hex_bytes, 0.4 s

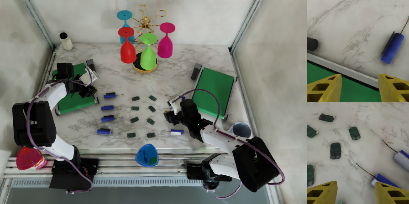R 111 865 446, -44 62 66, 81 -4 58, 42. L -288 846 568, 39 75 53, 65 18 -74, 41. Camera 946, 3 87 49, 100 -3 0

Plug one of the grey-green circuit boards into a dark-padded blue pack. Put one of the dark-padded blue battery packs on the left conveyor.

8005DE8B799A78F7068F886D8658A658666FA02912
